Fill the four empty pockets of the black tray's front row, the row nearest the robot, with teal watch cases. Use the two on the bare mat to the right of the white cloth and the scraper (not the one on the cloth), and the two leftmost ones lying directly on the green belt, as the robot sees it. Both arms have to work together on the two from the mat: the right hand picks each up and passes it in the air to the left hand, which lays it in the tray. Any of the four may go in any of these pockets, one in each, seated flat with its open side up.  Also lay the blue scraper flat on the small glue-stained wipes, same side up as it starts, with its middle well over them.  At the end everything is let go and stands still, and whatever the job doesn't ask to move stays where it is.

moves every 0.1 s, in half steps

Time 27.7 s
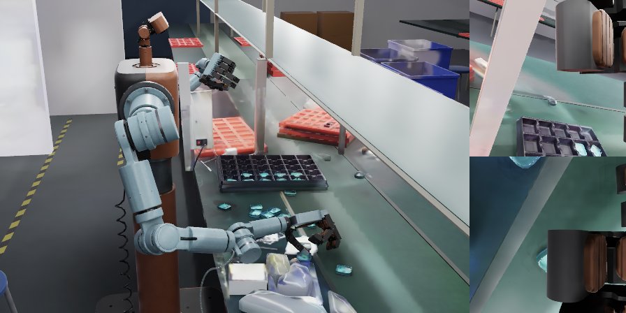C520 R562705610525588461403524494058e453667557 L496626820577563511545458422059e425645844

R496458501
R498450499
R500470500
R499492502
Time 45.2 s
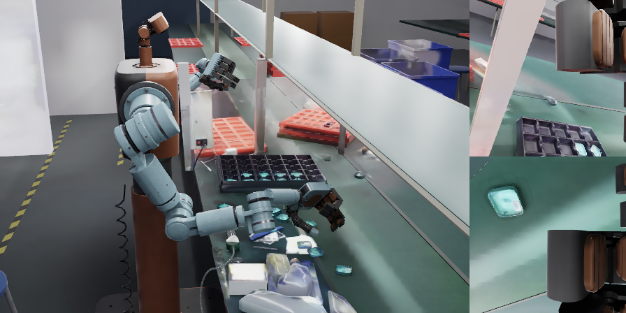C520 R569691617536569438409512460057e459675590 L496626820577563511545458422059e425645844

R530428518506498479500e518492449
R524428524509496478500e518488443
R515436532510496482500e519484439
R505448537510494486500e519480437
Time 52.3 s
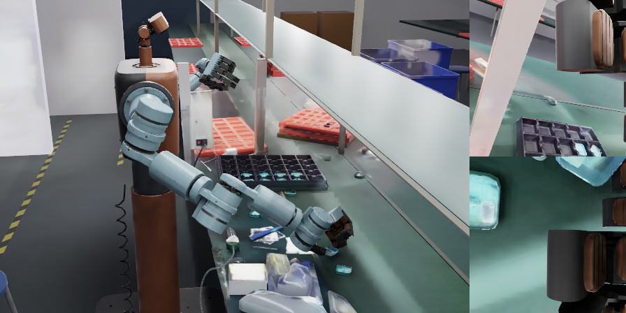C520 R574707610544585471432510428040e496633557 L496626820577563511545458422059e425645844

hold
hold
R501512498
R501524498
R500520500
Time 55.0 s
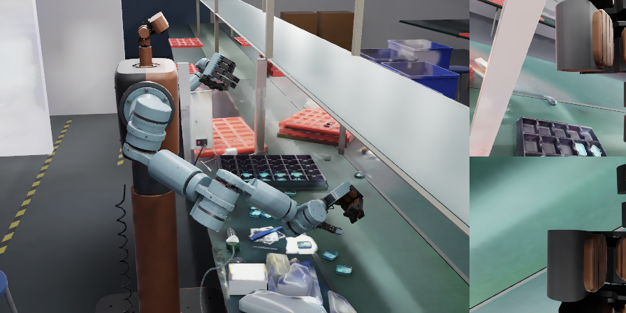C520 R585687614554578469422532446059e494627550 L496626820577563511545458422059e425645844

R521480498506528494500e487516494
R514486494505528497500e487514494
R510494488502526501500e487514494
R502504486500524506500e487516494
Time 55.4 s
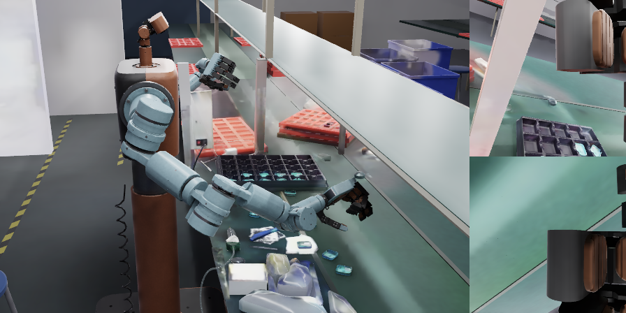C520 R589684612548577459414535463059e491631548 L496626820577563511545458422059e425645844

R494508486498522508500e485516493
R486514490496518511500e485516493
R479520494495514515500e485514493
R474520496495512515500e487514494
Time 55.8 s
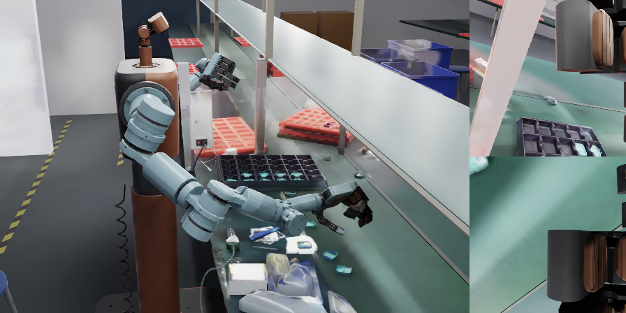C520 R586687609536578449407526474059e488634547 L496626820577563511545458422059e425645844

R470522501497508518500e487512494
R467522506497502518500e487512494
R468518509497500516500e487510494
R470514510498498514500e489510495
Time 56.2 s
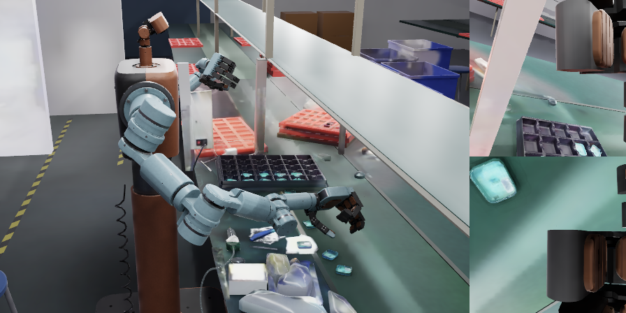C520 R580691610526580446404514475059e486636546 L496626820577563511545458422059e425645844

R471510512498496512500e491508495
R476508509498496508500e492506498
R483506507498498506500e494504498
R490504505e498502499
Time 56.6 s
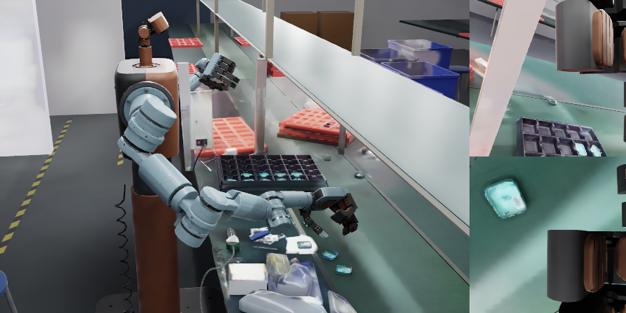C520 R575693612522580445404508473059e484637545 L496626820577563511545458422059e425645844

R494502505e498500499
hold
hold
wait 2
R508500502502502501500e503502505
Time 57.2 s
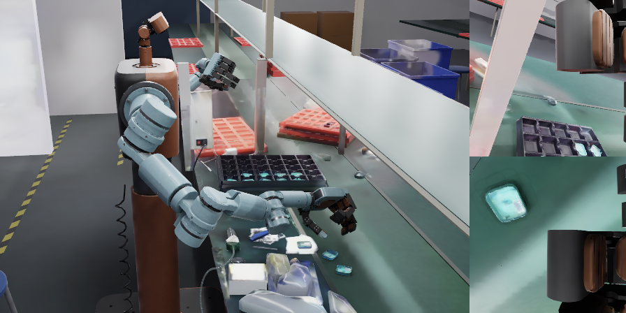C520 R575693612522581445404508473059e485638546 L496626820577563511545458422059e425645844

R524502510505508497500e511510520
R545506518506516494500e523522541
R559510525508524494500e531530562
R565516528508530494500e534534581
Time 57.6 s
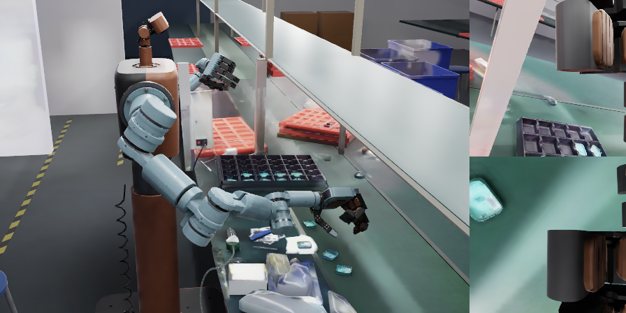C520 R586694615517582446402513488059e489642556 L496626820577563511545458422059e425645844

R563522526506538494500e535536599
R552524522504544495500e530534614
R534526519499546498500e521530624
R510528514494550500500e510524631
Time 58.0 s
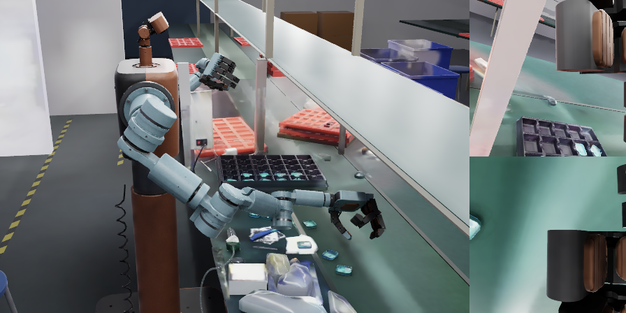C520 R596699617501582442404517522059e494649580 L496626820577563511545458422059e425645844

R485524508493552504500e501516632
R462518509489548507500e491508625
R441514507489546509500e483502616
R431508508490540512500e478496600
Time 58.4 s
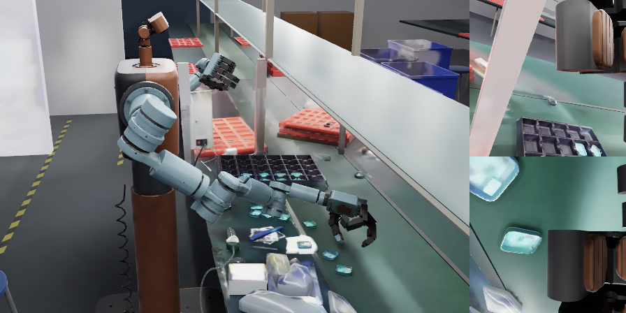C520 R587703617475576440417516554060e493650604 L496626820577563511545458422059e425645844

R433502509490532512500e477494581
R443500508493524508500e481492561
R465498506496514505500e487494536
R486498504e495498515
